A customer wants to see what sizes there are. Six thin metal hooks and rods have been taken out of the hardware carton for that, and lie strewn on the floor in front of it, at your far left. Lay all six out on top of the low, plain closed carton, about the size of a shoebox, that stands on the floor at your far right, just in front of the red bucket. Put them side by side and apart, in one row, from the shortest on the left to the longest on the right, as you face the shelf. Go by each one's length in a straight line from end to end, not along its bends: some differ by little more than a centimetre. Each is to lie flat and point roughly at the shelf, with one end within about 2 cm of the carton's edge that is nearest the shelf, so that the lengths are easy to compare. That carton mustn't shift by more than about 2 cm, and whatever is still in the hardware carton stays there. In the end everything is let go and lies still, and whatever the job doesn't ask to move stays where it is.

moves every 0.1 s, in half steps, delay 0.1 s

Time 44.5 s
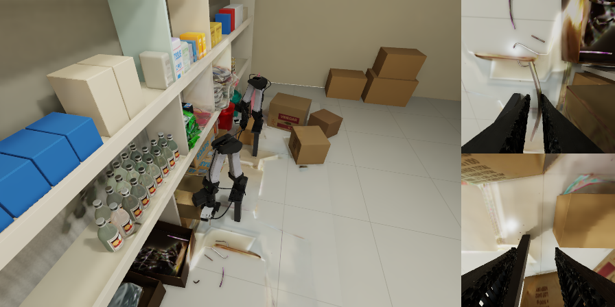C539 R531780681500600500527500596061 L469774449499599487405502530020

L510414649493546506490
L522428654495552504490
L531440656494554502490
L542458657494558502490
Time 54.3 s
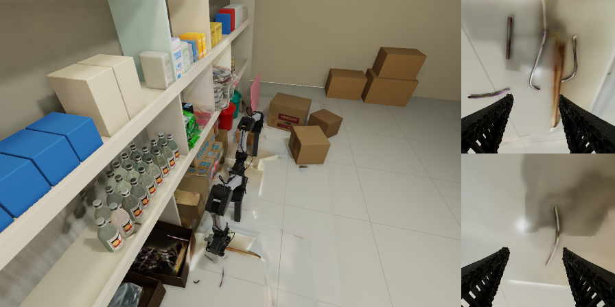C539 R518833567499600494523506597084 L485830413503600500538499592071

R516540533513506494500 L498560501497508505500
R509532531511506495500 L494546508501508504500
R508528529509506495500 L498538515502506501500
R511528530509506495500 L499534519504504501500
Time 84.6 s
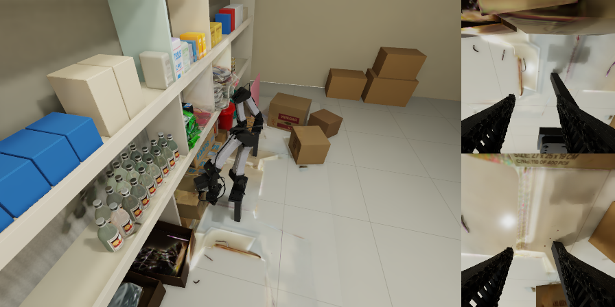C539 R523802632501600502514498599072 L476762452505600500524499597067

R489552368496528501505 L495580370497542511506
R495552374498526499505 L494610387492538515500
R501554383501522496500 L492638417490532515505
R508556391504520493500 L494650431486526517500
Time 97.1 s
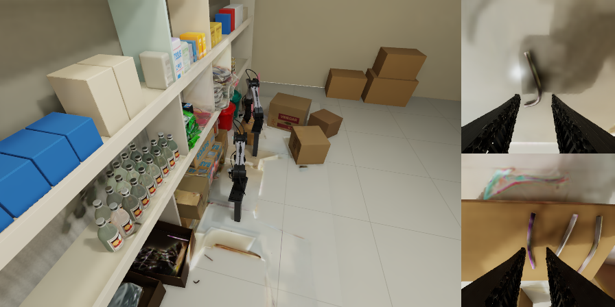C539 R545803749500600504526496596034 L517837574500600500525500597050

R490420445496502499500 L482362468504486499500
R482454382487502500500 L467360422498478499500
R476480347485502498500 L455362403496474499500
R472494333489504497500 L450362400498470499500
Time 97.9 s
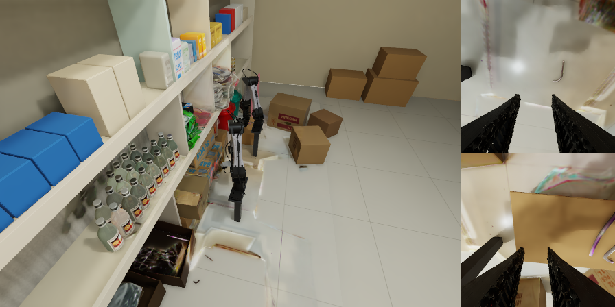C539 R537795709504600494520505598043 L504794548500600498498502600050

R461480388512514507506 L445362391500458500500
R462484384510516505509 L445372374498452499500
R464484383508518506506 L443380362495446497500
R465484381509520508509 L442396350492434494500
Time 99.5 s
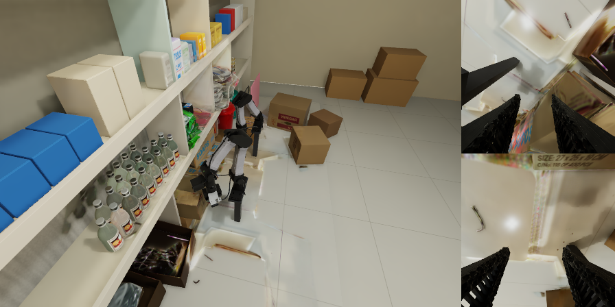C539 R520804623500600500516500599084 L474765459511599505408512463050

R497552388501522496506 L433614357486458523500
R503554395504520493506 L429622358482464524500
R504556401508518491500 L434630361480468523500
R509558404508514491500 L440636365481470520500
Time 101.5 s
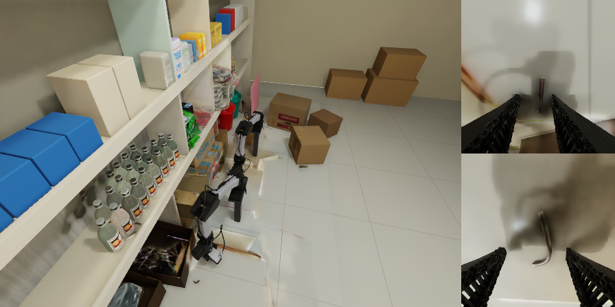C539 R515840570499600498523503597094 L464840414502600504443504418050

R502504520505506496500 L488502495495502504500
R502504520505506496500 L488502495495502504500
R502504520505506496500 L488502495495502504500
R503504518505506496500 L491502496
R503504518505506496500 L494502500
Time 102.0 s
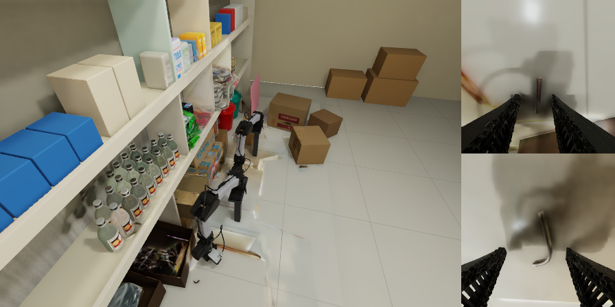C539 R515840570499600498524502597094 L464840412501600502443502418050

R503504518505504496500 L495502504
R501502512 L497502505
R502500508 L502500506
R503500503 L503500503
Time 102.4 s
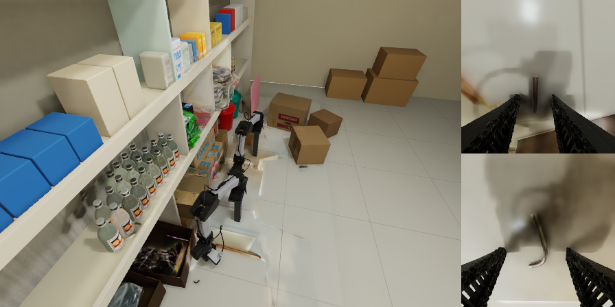C539 R515840572500600500526500597094 L463840412500600501442501418050

L503500503
L503500503
L503500503
L503500503
L503500503
R500500500500500500489 L503500503502500499489
R500500500500500500489 L503500503502500499489
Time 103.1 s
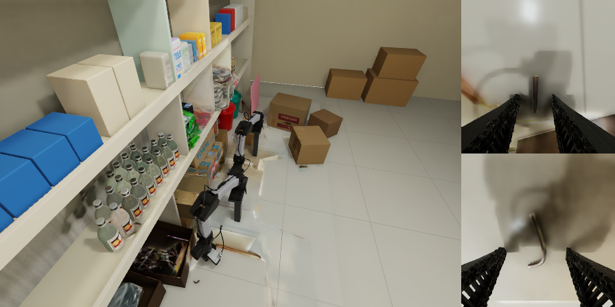C539 R515840573501600500526500597092 L463840412500600501442501418048

R500500500500500500493 L503500503502500499493
L503500503
L503500503
L503500503
R500500500500500500460 L503500503502500499461
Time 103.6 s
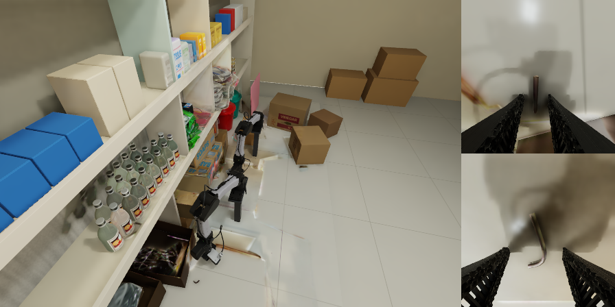C539 R515840573501600500526500597083 L463840412500600501442501418039

R500500500500500500460 L501500504502500499461
R500500500500500500460 L501500504502500499483
R500500500500500500460 L501500502502500499489
R500500500500500500466 L501500502502500499489
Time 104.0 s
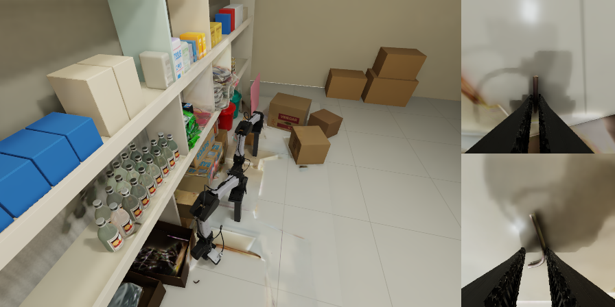C539 R515840573501600500526500597031 L463840413500600501442501418011

R500500500500500500471 L501500502502500499489
R500500500500500500471
R500500500500500500471
hold
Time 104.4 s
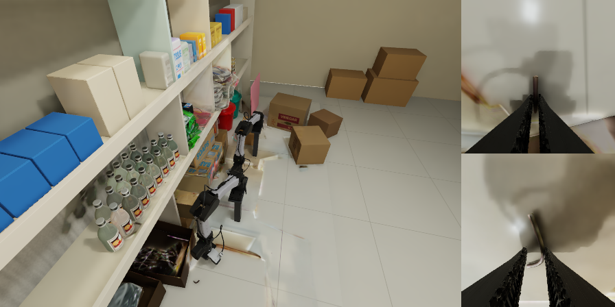C539 R515840573501600500526500597031 L463840413501600502442502418011

hold
L480474473493500506490
L462448449486500510490
R486470473493500504490 L463424452486502510490
R474440447485500506490 L466400456486504510490
R475428449485500506490 L482370489490510507490
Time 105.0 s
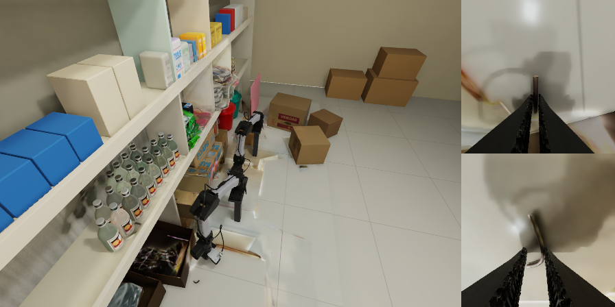C539 R515840573501600500526500597031 L462837412500600501442501418011

R475414451485500506490 L498356523495516504490
R481406472489500505490 L512346561499524502490
R489406499493500504490 L516346585502530499490
R501414546497500503490 L514348592500536500490
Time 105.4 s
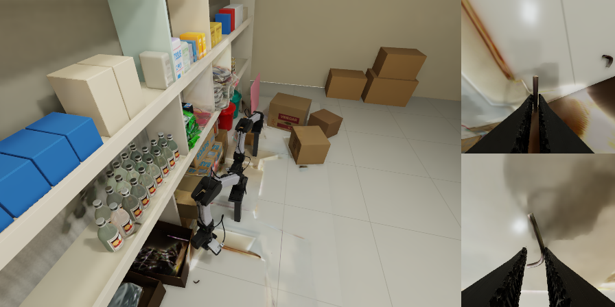C539 R516832574501600500526500597031 L466814422501600502437503423011

R503422574498500501490 L512348592499538502490
R500426585495498504490 L511346595497542503490
R491428578489496505490 L511346601497544503490
R485424563482494509490 L512354613499552502490
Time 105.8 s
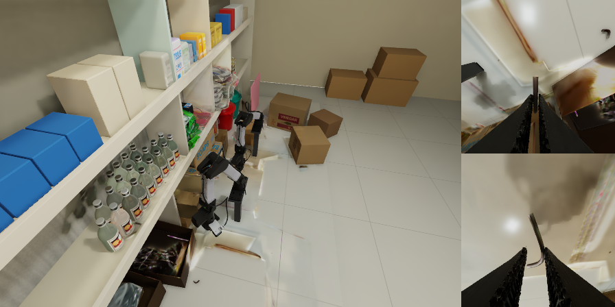C539 R521825594506599508529490595031 L468794436501600502425502434011

R478420552479492512490 L517362624500558500490
R475420549477492513490 L527380642503568497490
R473422550479490514490 L533392655505578494490
R474426555479490514490 L539418670506594492490
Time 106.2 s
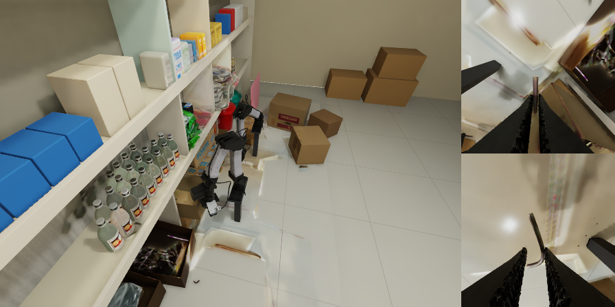C539 R524813614507599508530490595031 L467769458497600498405497468011

R477430563481490514490 L543436677504604491490
R476432567483488513490 L554460678503612489490
R478436573486488515490 L559474674501614489490
R479438577486486515490 L565494664500610494490
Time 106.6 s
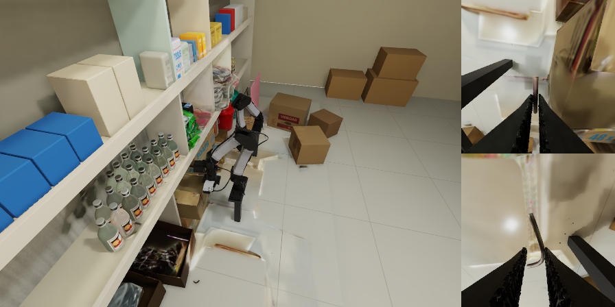C539 R525804629507600505532493594031 L471762485500600499403500526011

R480440581487484514490 L562504661502606499490
R480444587487482514490 L562524655505596503490
R479448594492480515490 L557536660510588505490
R488452601495478512490 L551556666517576510490
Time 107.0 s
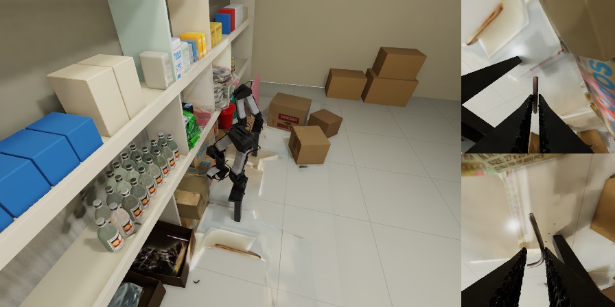C539 R526795648503600501536498593031 L488767509507599490446512583011

R498456609498476509490 L547570676524568510490
R506468615499472504490 L547588676528558509490
R508476619499470504490 L546598680529552506490
R512488619501466502490 L548608680530544504490
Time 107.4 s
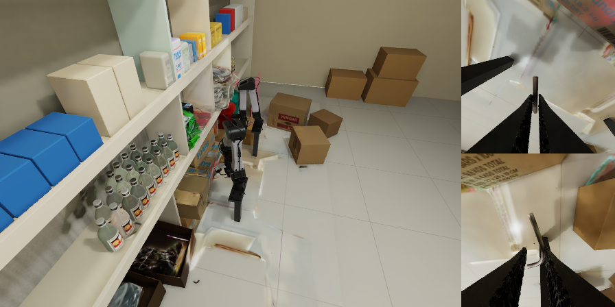C539 R528790665502600499540500592031 L498780526504599486478515596011

R503490624502464506490 L548612678530542504490
R492494631505464509490 L554618670530540502490
R498498636504466507490 L558620662527540500490
R508502633504468505490 L560624655525538499490
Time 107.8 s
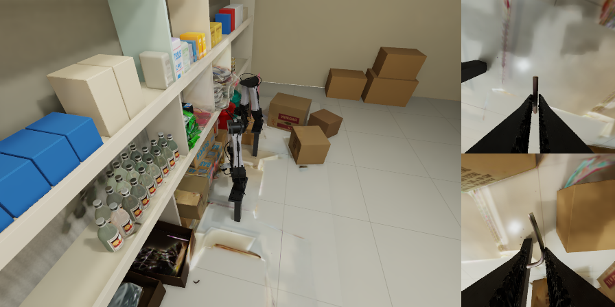C539 R532790684502600498539501592031 L506801546501599489500511599011

R512504634505470503490 L560626649520538498490
R514504633505474503490 L552624629518534497490
R516504633505476503490 L546622607516530497490
R523506635504480501490 L529598571512522499490
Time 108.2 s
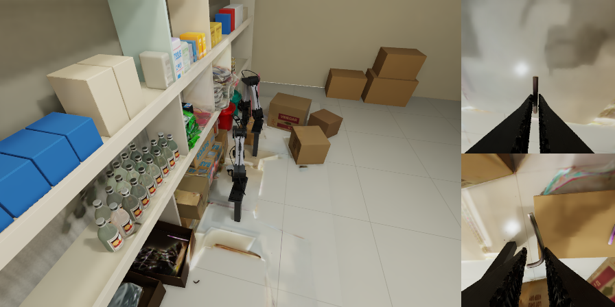C539 R535792705501600498535501594031 L515824565500600493517507598011

R527506634504482501490 L518576547510516497490
R528514623502484499490 L506544534510510497490
R529520612502486499490 L498526536512506499490
R518532576502488499490 L499514538514506498490
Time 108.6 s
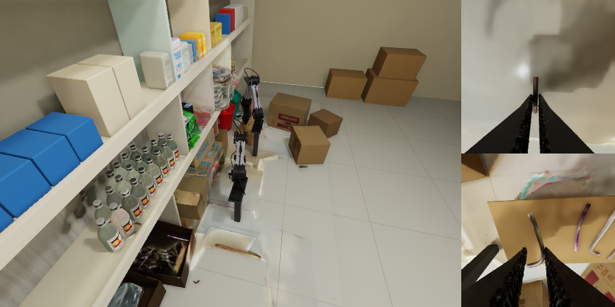C539 R540796728500600499532501595031 L517838568499600492523508597011

R512538547502488499490 L500510537514506498490
R502534522502488499490 L502508535512504499490
R497528526506490500490 L501506533512504499490
R490516538513492502490 L501504533512504499490
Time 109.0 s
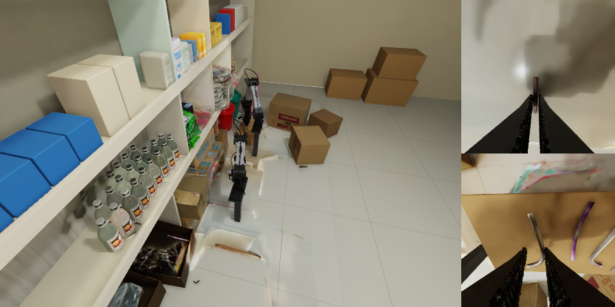C539 R543803728502600493530506595031 L517840568499600493524507597011

R484510544515492502490 L501502533512504499490
R484502544515492502490 L501500533512504499490
R486498544515492502490 L501498533512504499490
R489494541515494502490 L501498533512504499490
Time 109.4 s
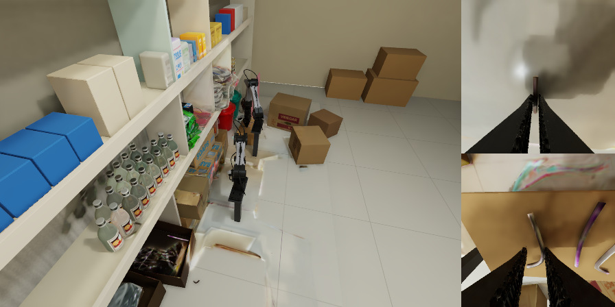C539 R542805729502600494530506595031 L517840568499600493524507597011

R488494539513494502490 L501498531512504499490
R488494537513492502490 L500498529510502497490
R490494536513492502490 L500498521508502498490
R491494532511494501490 L500498513
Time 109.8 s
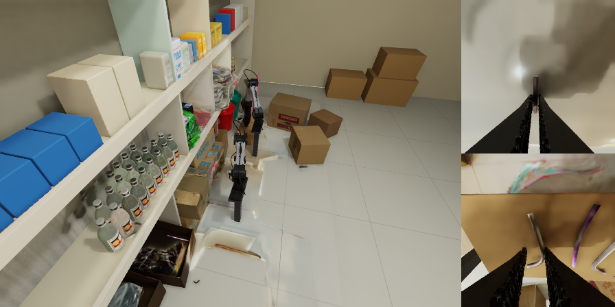C539 R542805730501600495529504596031 L517840571500600497525503597011

R492494523509496502490
R496496514
R497498505 L497500497
L497500497
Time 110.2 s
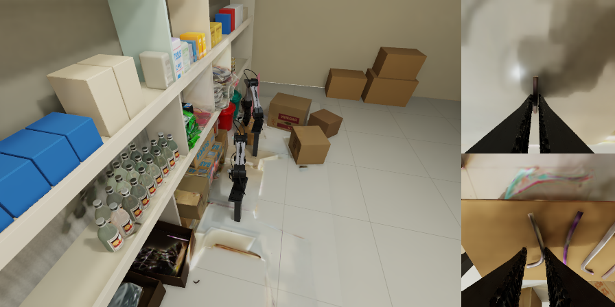C539 R541804733500600499527500596031 L517840573500600499526501597011

L499500496
L501500496
L501500496
L501500496
hold
L501500496
R499500498 L501500496498500501514
R499504498 L501500496498500501505
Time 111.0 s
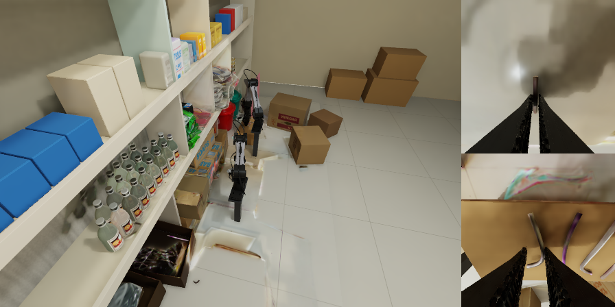C539 R541804734500600500527500596031 L517840573500600499526501597012

R499506498 L501500496498500501528
R499510498 L501500496498500501521
R501510498 L501500496498500501513
R501510496
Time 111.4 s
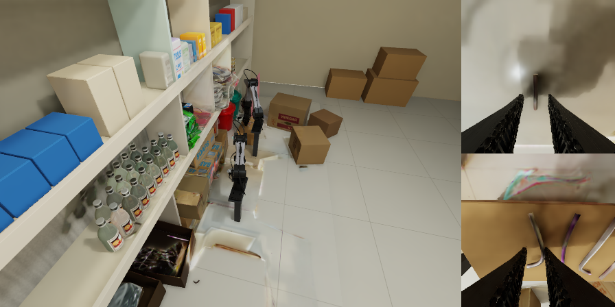C539 R541804734500600501527499596031 L517840573500600499526501597040

R502510493498500499521 L503470526506500500500
R502512493498500499521 L506440555514500498500
R498486513504500501519 L504418551514498498500
R492462531511500503500 L504396549514496498500
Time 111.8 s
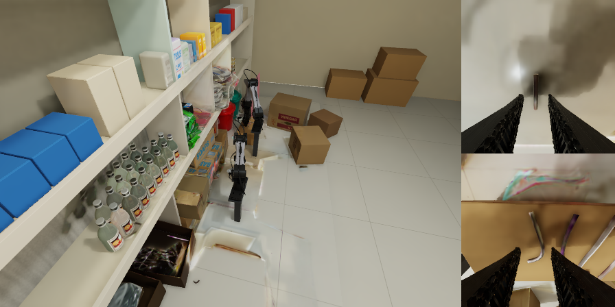C539 R541804734500600501527499596050 L517838573500600500526500597040

R492448529511500503500 L491376513508490500500
R493436527511500503500 L480368475502482499500
R494430495502500501500 L463364430496474499500
R498434459493500498500 L451366412495466497500
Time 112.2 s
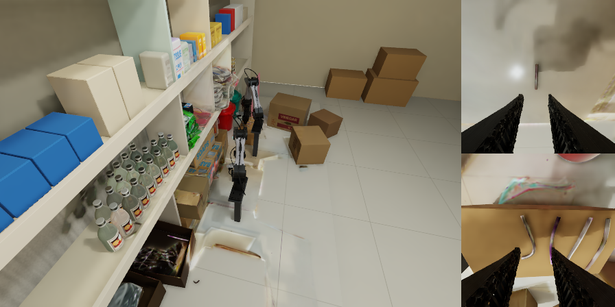C539 R540799739499600508527493596050 L516823570500600501523499597040

R492458402486500496500 L443364406497462497500
R486482365484502496500 L444362408499460496500
R482498345484504496500 L446358416503458497500
R479500356491508498500 L448356415503456495500
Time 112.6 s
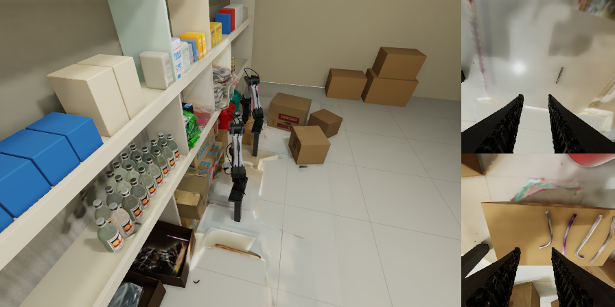C539 R538793724501600502523498597050 L507803552500600497505503600040

R472490381501510502506 L446358409503452495505
R466484397507512504506 L446364399500448494505
R465482400508514506507 L443374383498440492500
R466484397508516506500 L444380373495436491500
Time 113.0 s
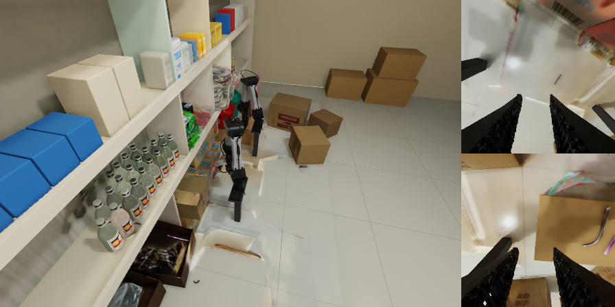C539 R534793698503600497519502598057 L494778537501600502476498597044

R467488395506518505506 L445392360495424489500
R466490391506518505500 L449402352494416487500
R470490390504520507506 L454418341496404485506
R473490387504524507505 L460430335497394482506
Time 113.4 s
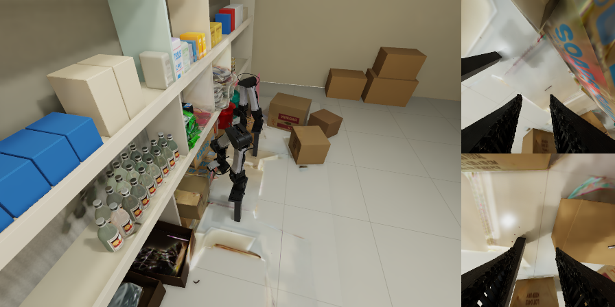C539 R529791678503600499515501599064 L480761516500600506435495576047

R477496386502528506507 L471450329503384480505
R477502384502530506505 L478462333507378481500
R480512383499532504506 L484480338510378485500
R489522382499534502500 L482490347514382492500
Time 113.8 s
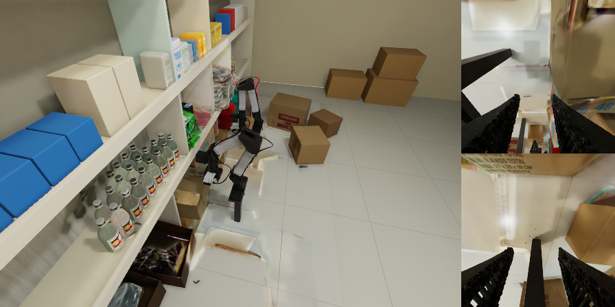C539 R524791658501600501512499599072 L472756486501600508401500511051

R494534385498534501506 L475506351514390498500
R480540383499534502505 L467518351512398505500
R471544379498532507507 L448536351506412513506
R472546377495532506500 L434548344500422521506
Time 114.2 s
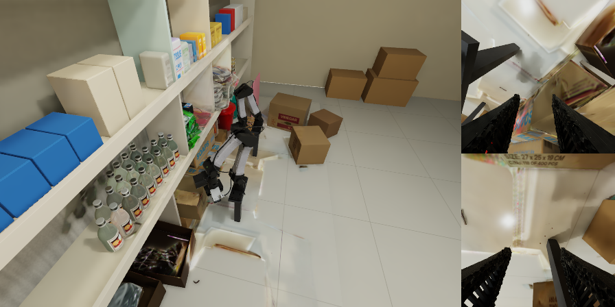C539 R525796641503600502514498599079 L474760465503599515411510455052

R480548381497530503506 L424562341494434523505
R487548385496526501500 L420572334490438524500
R492550388498524499506 L418580332488446522500
R498552392499520496505 L419586330487448520500
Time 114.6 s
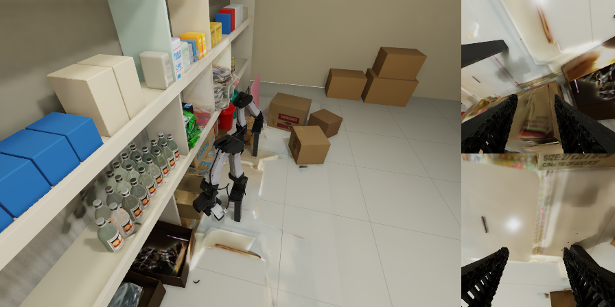C539 R520804620499600499518501598086 L469773444496598518433511426058

R501556398502518493507 L424590333487454518500
R506558405506516492500 L429594335487456518500
R509560410508516491500 L433596340488460516505
R511560416510514491500 L438600345489462514505
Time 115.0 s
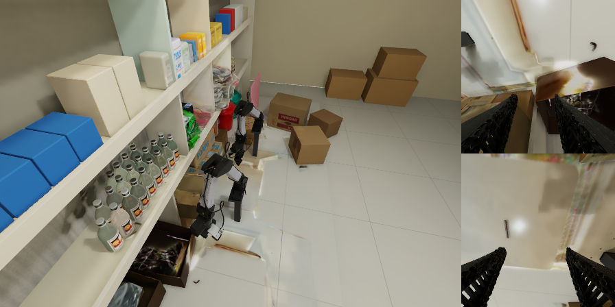C539 R517813598497600495521506598094 L462791421490598514451508413059

R514562419512512490500 L443602348491464513500
R516564420512510490500 L449606352493464512500
R518570434514508490500 L456608357496464509500
R520576448514508490500 L462610361498464509500
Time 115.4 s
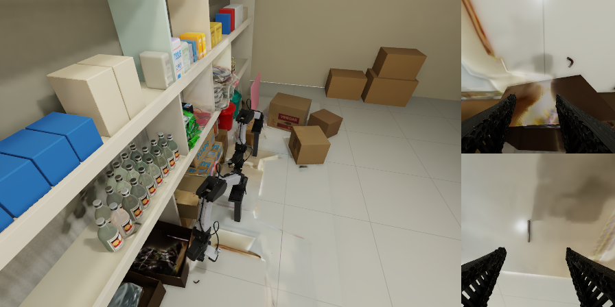C539 R516823575497600493522507597094 L453813395484598507468502405062

R520576482516508489500 L467608387500468506500
R520572505516508491500 L478608417506472505500
R519558524514508492500 L489590462509478504500
R516548527512506492500 L497572488511484501500
